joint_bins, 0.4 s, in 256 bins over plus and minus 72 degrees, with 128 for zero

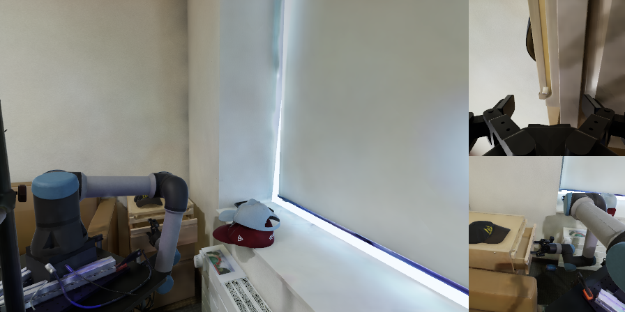R joints -204 7 96 -212 14 19, 525 174 -54, 33 92 23, 8 22 -97, 85. Camera -388 -829 530, 88 45 -13, 45 -89 2

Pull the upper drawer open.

125 124 138 115 115 136 255
